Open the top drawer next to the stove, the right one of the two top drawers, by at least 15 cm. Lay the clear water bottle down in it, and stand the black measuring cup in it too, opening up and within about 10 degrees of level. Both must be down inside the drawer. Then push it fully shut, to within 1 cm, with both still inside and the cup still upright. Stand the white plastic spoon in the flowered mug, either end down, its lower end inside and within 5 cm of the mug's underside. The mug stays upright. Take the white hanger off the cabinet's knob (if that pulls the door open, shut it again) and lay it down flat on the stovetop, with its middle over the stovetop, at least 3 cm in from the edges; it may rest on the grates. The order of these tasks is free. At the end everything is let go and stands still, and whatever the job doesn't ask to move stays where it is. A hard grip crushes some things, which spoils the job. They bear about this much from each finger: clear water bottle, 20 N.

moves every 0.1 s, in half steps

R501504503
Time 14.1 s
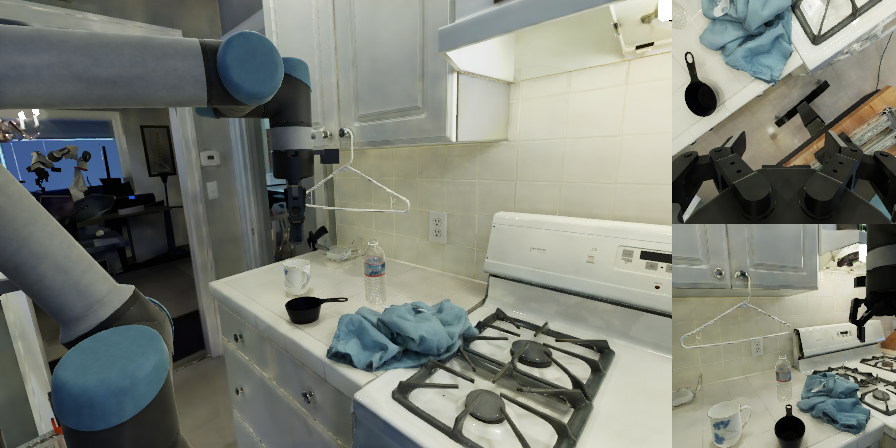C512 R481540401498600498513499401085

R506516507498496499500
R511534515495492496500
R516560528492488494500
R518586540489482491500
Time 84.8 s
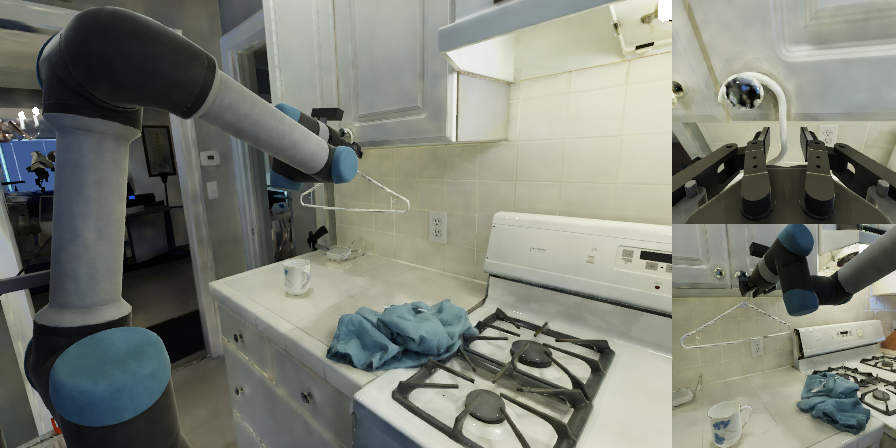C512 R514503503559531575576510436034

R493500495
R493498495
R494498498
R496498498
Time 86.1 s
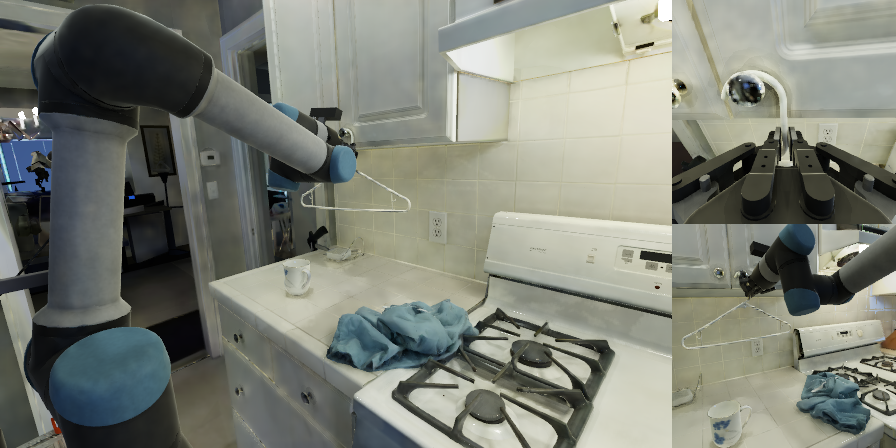C512 R514503503559531575576510436008

R500500500500500500493
R500500500500500500492
R500500500500500500492
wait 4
R497500497497500503493
R494498493492500508493
R490498492488500514493
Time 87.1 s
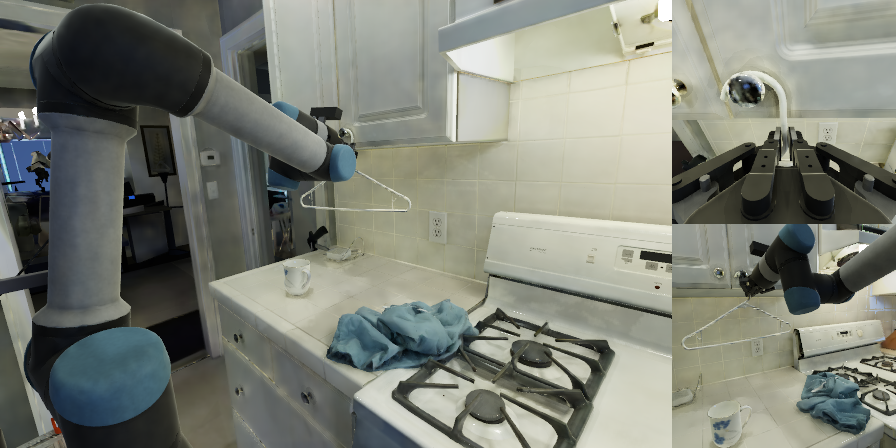C512 R513503502558533574576510436008

R488496488483500519493
R486494486480500522493
R485494485479500524493
R485492485480500522493
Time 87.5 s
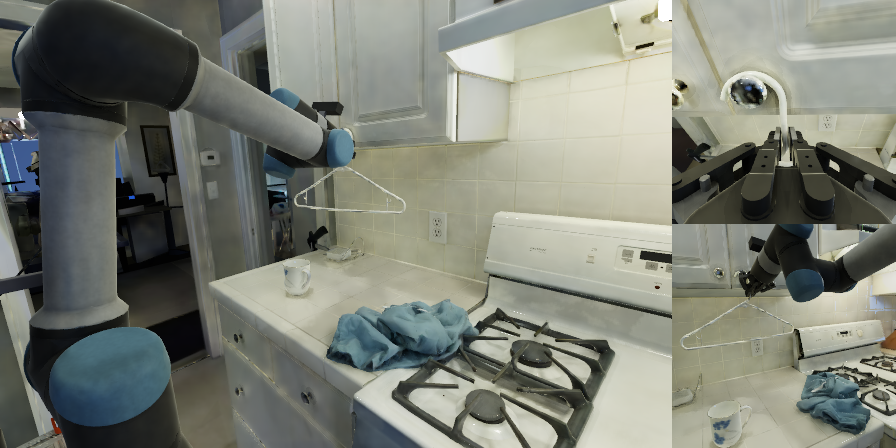C512 R512503501555544571575512435008

R485492483481500520493
R492482484485500515493
R498470484490500509493
R503470488495500507493
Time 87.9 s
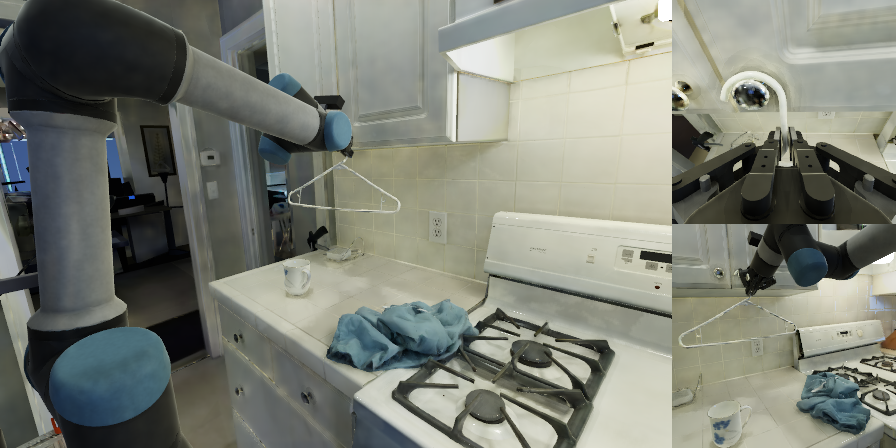C512 R510502500551552568574513434008

R504464486
R504460484
R502460484
R497466481
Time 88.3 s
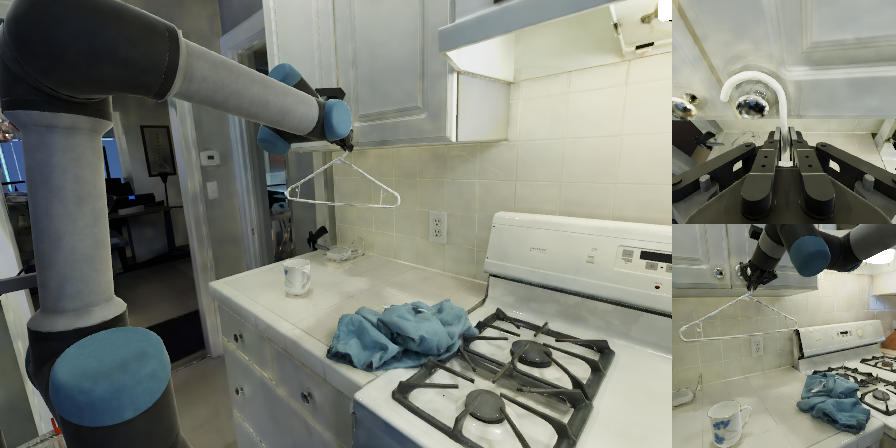C512 R510498499550553568574513434008

R491476479
R488482478
R486488477
R485494479
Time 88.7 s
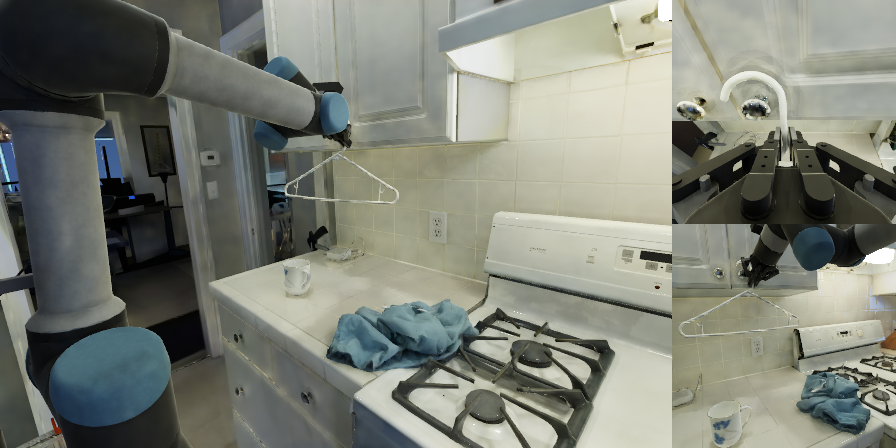C512 R509495496551553568574513435008

R485496479
R486498481
R486500481
R487500484
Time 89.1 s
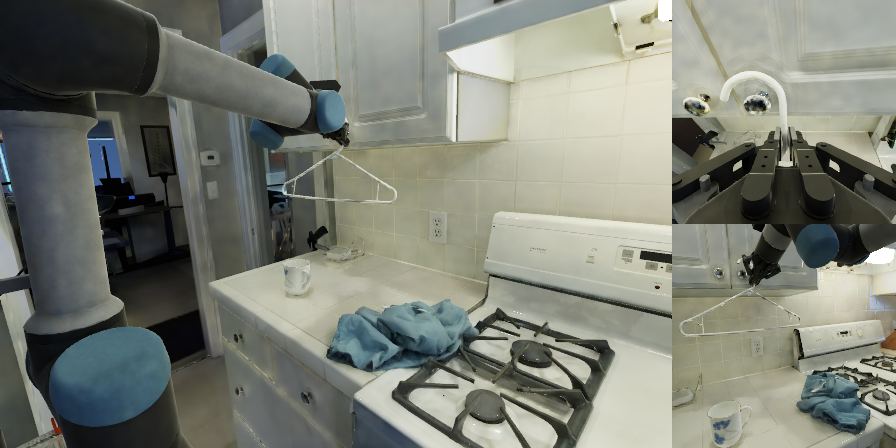C512 R507494494551553568574513434008

R488502486
R490502487
R489502489
R491502490
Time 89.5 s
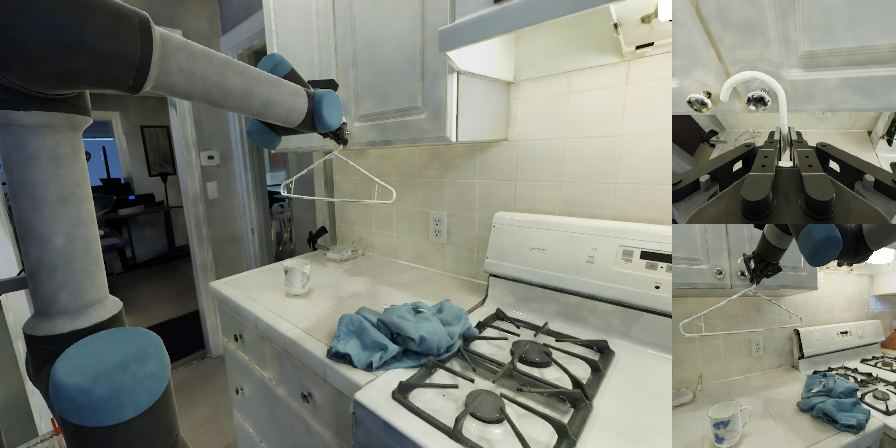C512 R506494493551553568574513434008

R491502490
R491502490
R491502490
R493502491
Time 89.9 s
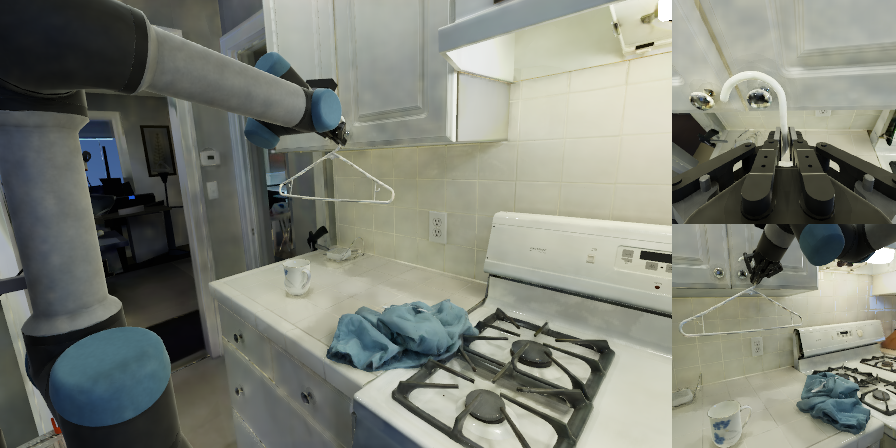C512 R505494492551553568574513434008

R492502492
R492502492
R492504492
R492504492
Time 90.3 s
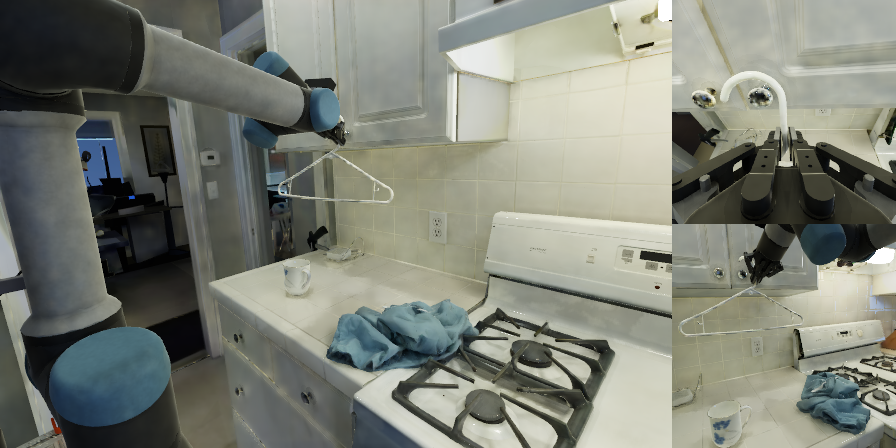C512 R505493492551553568574513434008

R493504491
R493502491
R493502491
R494502493
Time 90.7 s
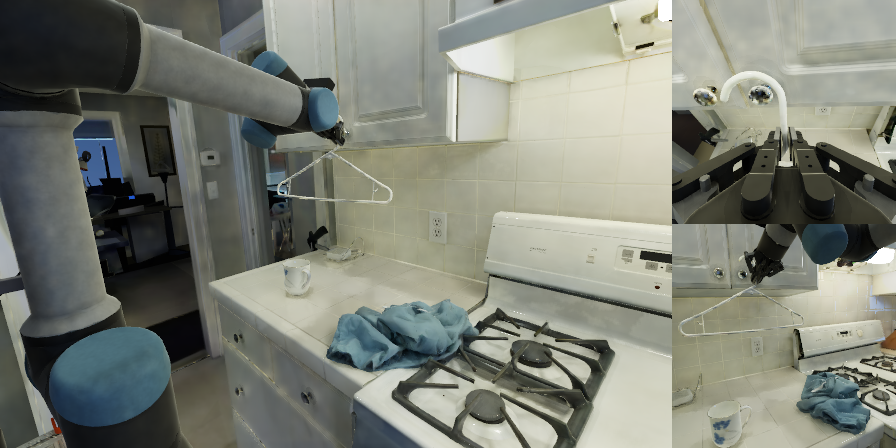C512 R504493491551553568574513434008

R496502494
R495504496
R497504497
R497504497
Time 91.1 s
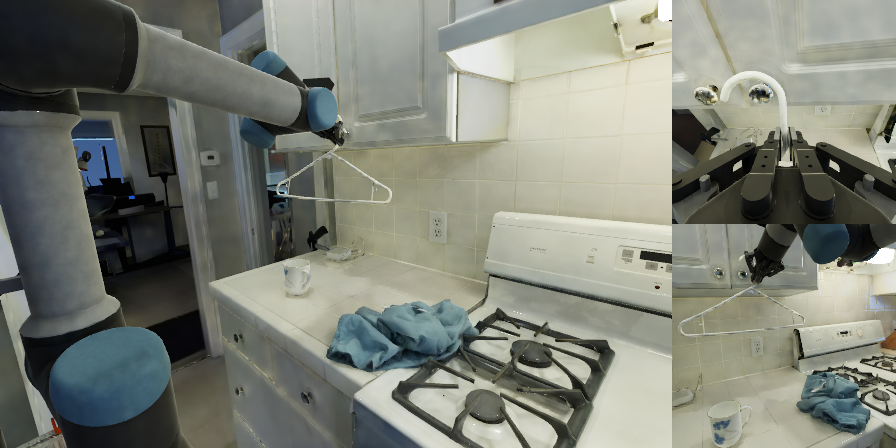C512 R503494490551553568574513434008

hold
hold
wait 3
R518526482493502501493
R556598428473504513493
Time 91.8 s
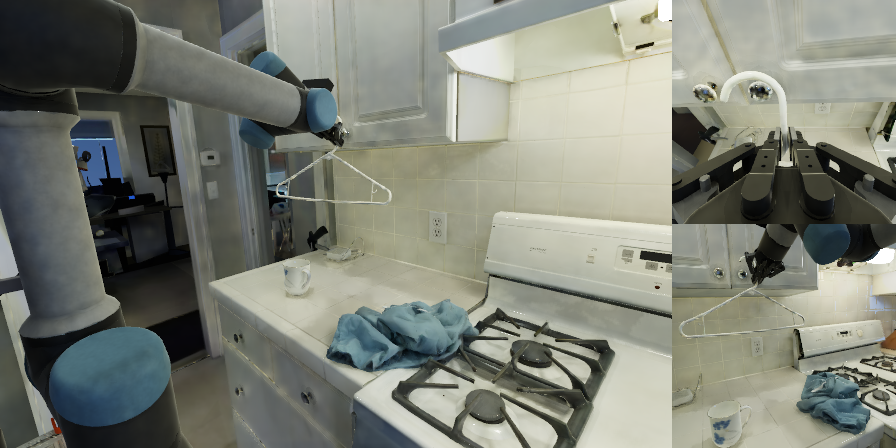C512 R504495490551554567574513434008

R593690348450508527493
R586678356452508526493
R589738290439508542493
R561684333455506535493
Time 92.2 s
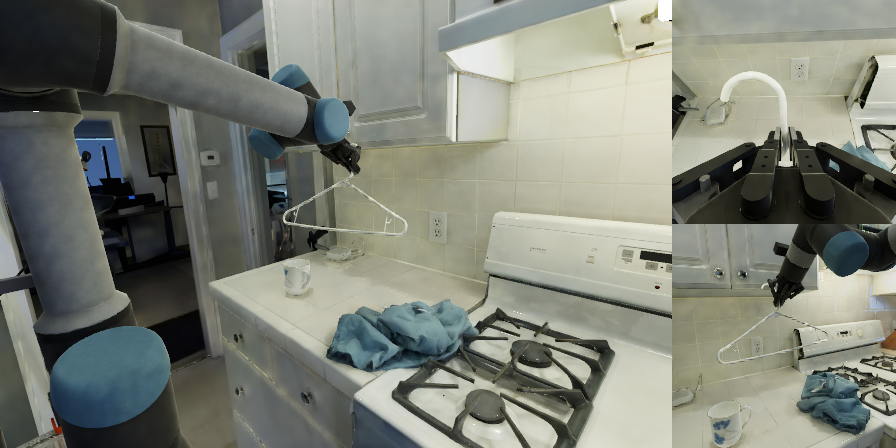C512 R513513475547569555571508430008

R545720287450506548493
R527664336464504539493
R509676317464506546493
R496648342472504542493
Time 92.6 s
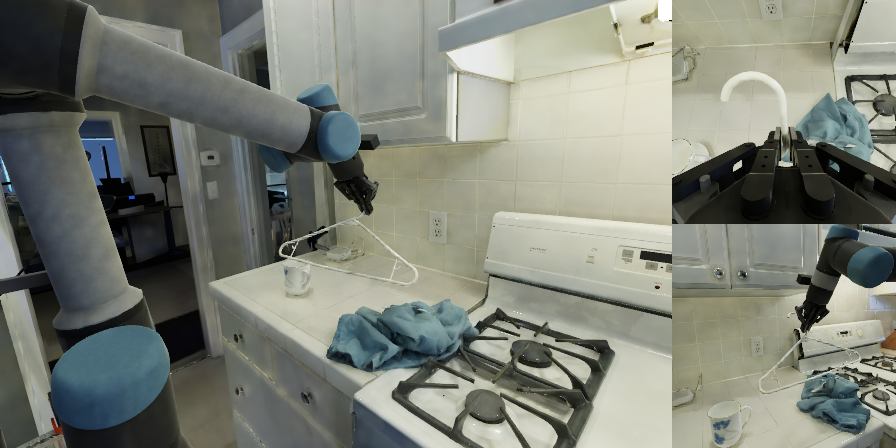C512 R518539450533587538568507427008

R493610382481504531493
R492572421489502521493
R494538456495502513493
R498518478498500506493
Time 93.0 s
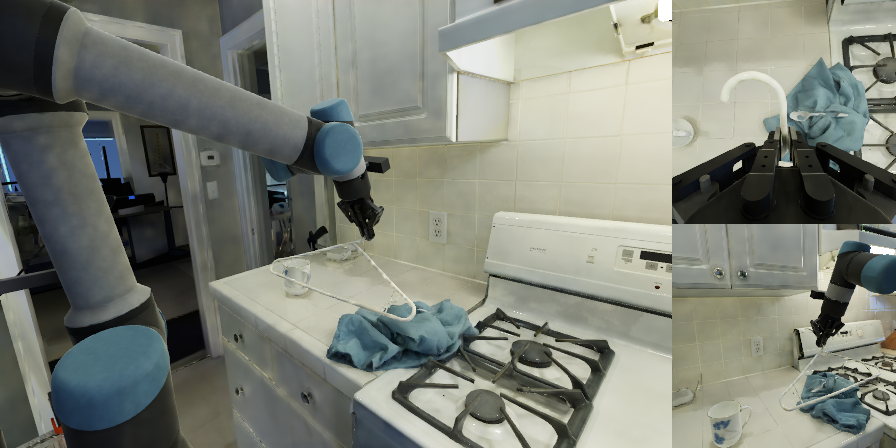C512 R517550439523592532566509426008

R500508489
R502504494
hold
hold
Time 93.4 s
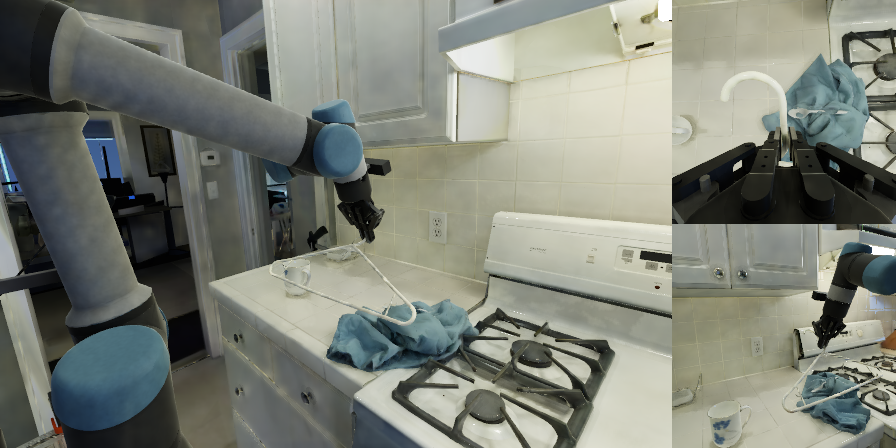C512 R517551438523592532566509426008

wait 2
R509500499497502501493
R533500494495502502493
R571504486487504505493
R616510472481506509493
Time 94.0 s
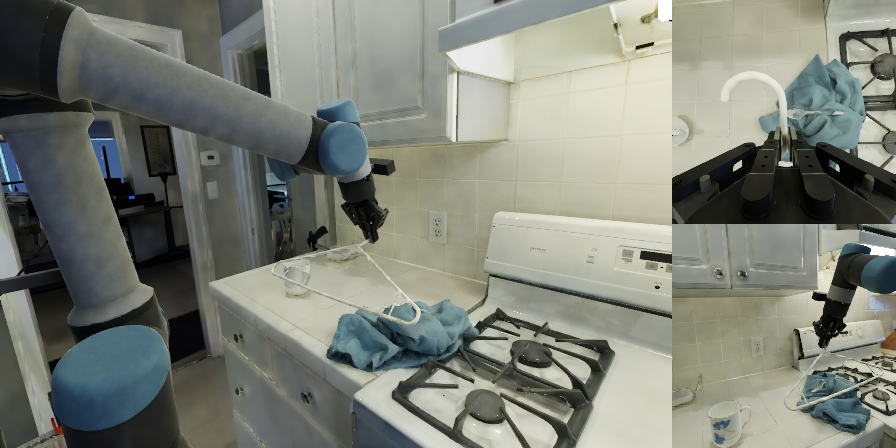C512 R521551437522593529566508425008

R662518455473508513493
R703528435465510516493
R736540412460510523493
R689536425468508519493
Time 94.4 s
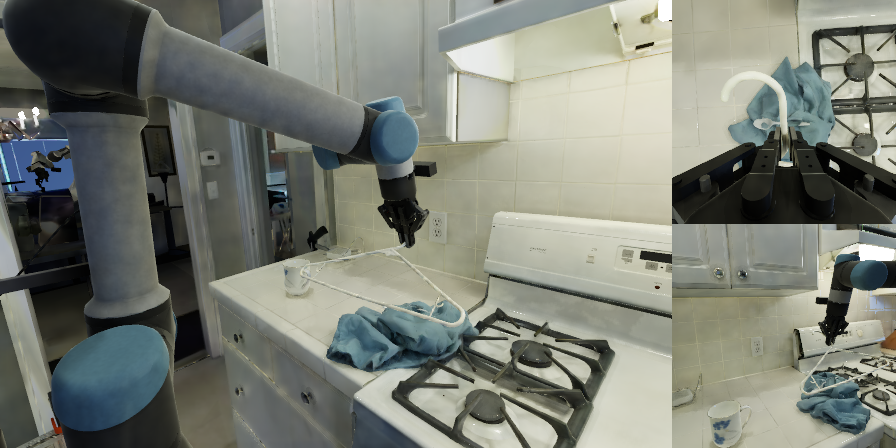C512 R542554430517597516562502422008

R702548404465508522493
R711562382463508526493
R669552401472506521493
R683566377470506526493
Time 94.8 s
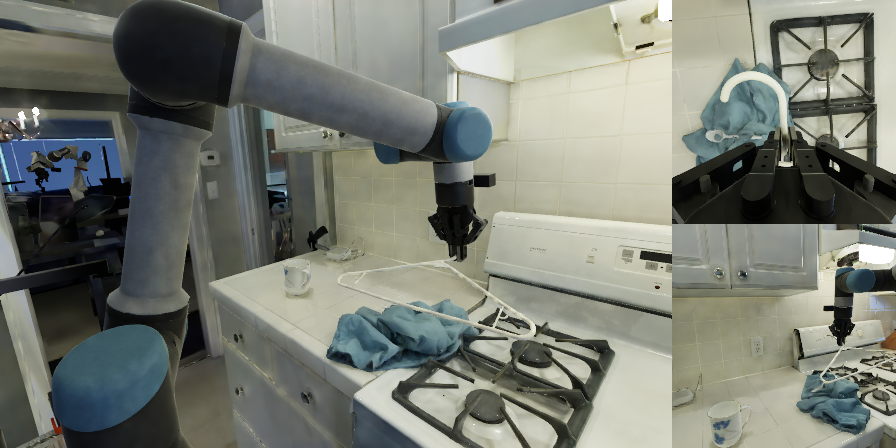C512 R566560418508600502560497420008

R688580355468504530493
R649566380474502526493
R654580358472502530493
R650590343474502532493
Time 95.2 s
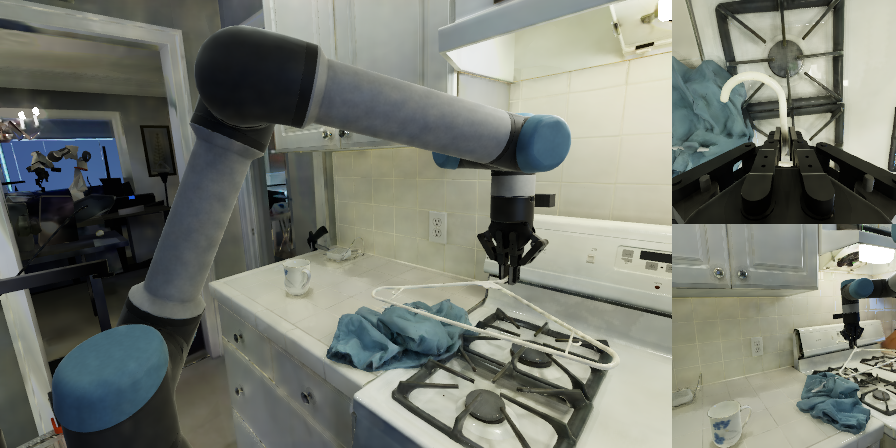C512 R585568403496599490559495420008

R648600326474502537493
R638604319476502538493
R616600330479500535493
R589588353483500530493
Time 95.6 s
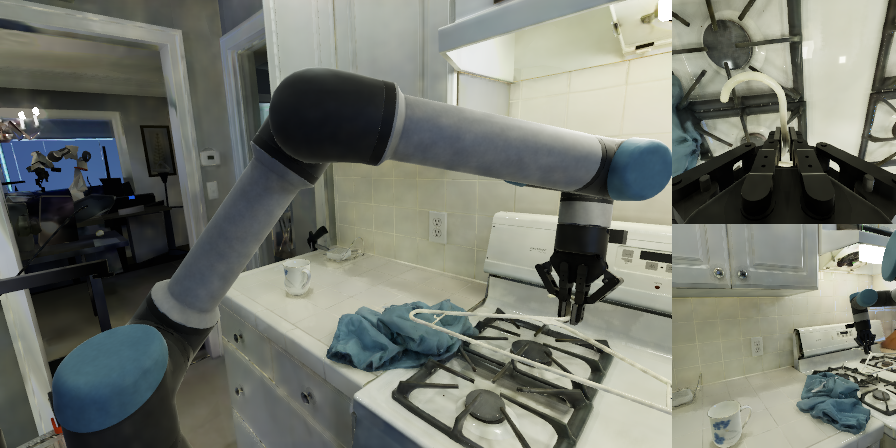C512 R602580382481596481559495420008

R563568390488500523493
R539546427492500514493
R522528457494500508493
R512516477
